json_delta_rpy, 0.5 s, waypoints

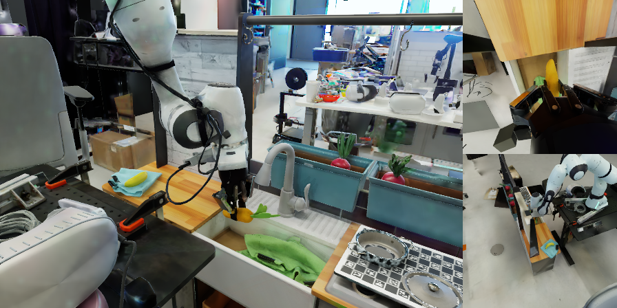R 585 -144 21, 7 -8 -99, 99 -9 8, 27. Camera 18 -554 497, 73 56 -40, 61 -80 0

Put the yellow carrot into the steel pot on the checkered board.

{"arm": {"position": {"x": -22.1, "y": 7.0, "z": 26.6}, "rotation": {"roll": 0.3, "pitch": 2.4, "yaw": 0.0}, "grip": 0.00}}
